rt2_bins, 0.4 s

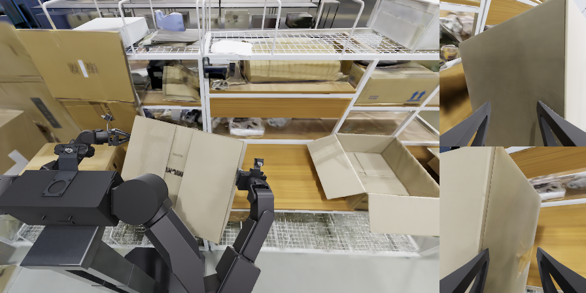R 209 -517 392, 91 23 -33, 15 -96 -25, 56. L 403 28 396, 37 -87 -34, -74 -49 45, 55. Camera -268 -427 1014, 70 2 -71, 2 -100 -1

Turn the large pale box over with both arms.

0 165 120 121 134 141 133 109 156 123 121 132 120 137 110
